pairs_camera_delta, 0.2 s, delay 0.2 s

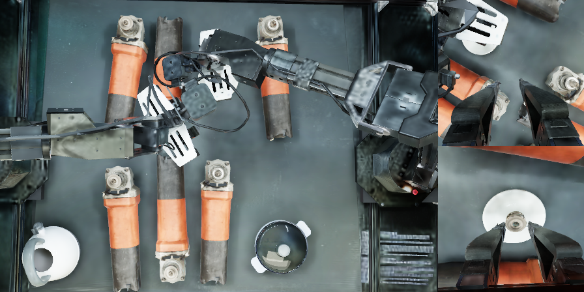R -3 -167 828, -4 4 100, -16 -99 4, 30. L -58 -52 704, 40 -21 89, 52 86 -3, 24. Camera 852, 3 -5 -100

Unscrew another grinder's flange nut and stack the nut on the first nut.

R: position x=+2 y=+1 z=+4 rotation rx=-0.1 ry=+0.5 rz=+0.0 grip=-30 | L: position x=+0 y=+0 z=+1 rotation rx=-0.1 ry=+0.0 rz=+0.0 grip=-1
